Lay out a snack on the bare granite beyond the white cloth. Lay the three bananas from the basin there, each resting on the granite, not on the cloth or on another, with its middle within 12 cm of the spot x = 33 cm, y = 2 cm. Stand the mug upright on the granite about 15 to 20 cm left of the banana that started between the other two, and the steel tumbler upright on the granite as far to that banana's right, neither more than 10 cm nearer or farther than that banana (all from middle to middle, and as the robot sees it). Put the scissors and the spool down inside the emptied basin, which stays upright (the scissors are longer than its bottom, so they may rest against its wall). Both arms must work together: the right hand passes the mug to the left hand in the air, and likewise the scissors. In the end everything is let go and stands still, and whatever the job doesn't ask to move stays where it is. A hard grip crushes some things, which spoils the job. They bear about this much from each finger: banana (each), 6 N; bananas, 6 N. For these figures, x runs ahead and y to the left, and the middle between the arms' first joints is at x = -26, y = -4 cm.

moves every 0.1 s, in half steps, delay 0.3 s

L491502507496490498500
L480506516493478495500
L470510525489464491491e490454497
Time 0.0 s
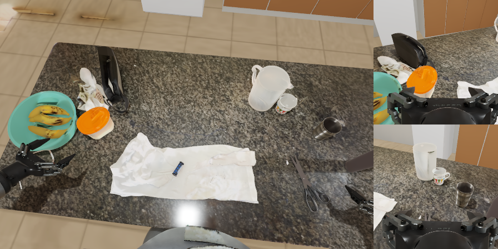C566 R627666281480560577597501525103e602634142 L404664307540558571587499451104e390633166

L463518530485452490491e476398497
L459536526479446490487
L463540526479444488491
L465538528481446488488e459462547
L465538528481446488492e450466564
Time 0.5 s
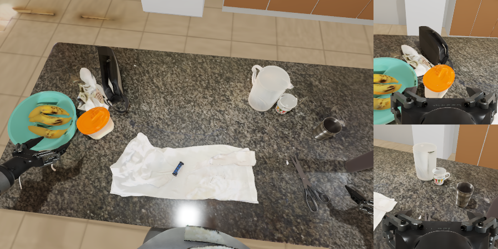C566 R627666281480560577597501525103e602634142 L395667313521562576598489482096e387624167

L461536530481446488488
L463536532481446488492
L459534532481444490488e447480608
L457534533481444488492e452482616
L455536533483442488488
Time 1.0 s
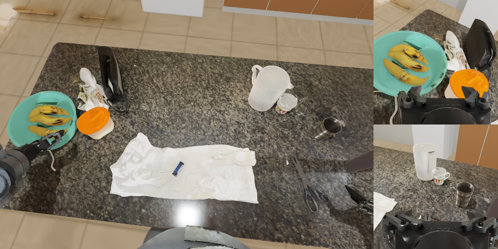C566 R627666281480560577597501525103e602634142 L384676321491574567591478536079e376615182

L451534533483442490492
L455536533481442488488
L451534533483442488492
L453538529483442488486
L456542525483444488490
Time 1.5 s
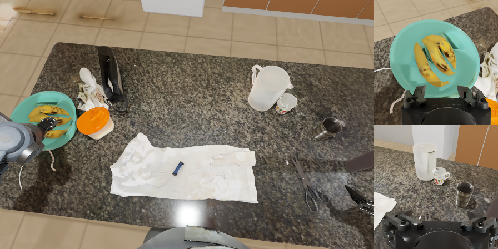C566 R627666281480560577597501525103e602634142 L374685329471586543557480580063e366613211

L468536517487456491493
L473530507489468495500
L484518502494484499500
L494508501
hold
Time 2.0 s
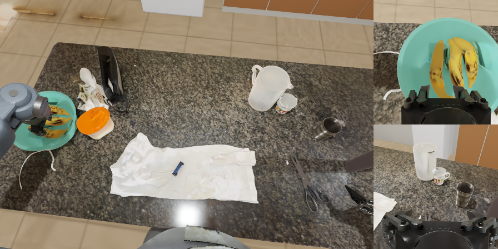C566 R627666281480560577597501525103e602634142 L365694335467593516514488598048e365613236

hold
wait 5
L494514501500500502500
L486530501498500504500
L474556501495498511500
L464574504494498515500
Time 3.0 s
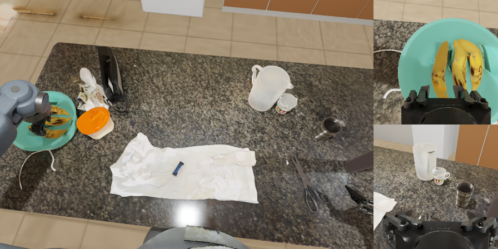C566 R627666281480560577597501525103e602634142 L364696335466593513510490599048e366613240

L466576502493500509500
L466564502496498504500
L472546501498498502495
L482534500498498500495
L490516501500500500495
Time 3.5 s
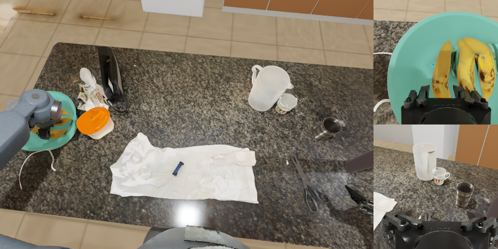C566 R627666281480560577597501525103e602634142 L358711336459591510510494599048e367614246

L496506500500500500495
L498500500500500500495
L498500498500500500495
L500500500500500500495
L500500500500500500495
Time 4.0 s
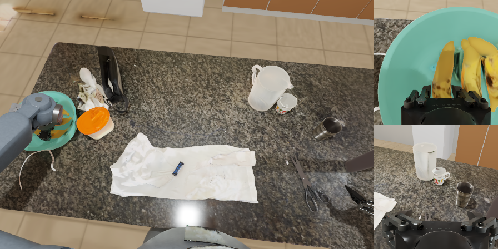C566 R627666281480560577597501525103e602634142 L355717336458590509510495599041e368615248

L498500498500500500495
L498500500500500500495
L498482502500500500495
L499464506500500500508
L499430514
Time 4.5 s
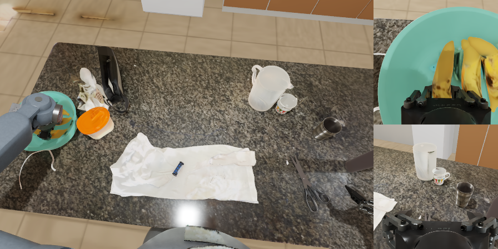C566 R627666281480560577597501525103e602634142 L355717336458590509510495599036e368614248

L500408518
L500398518
L501400514
L501424512
L501444510
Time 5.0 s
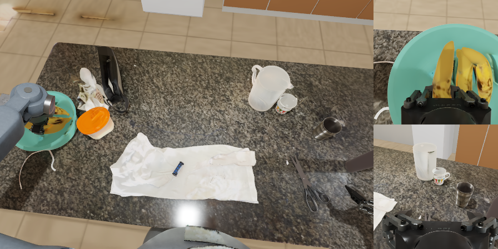C566 R627666281480560577597501525103e602634142 L354703337458591508510496599034e367613246

L498472504
L498486504
L500496502
L500496502
L500496502
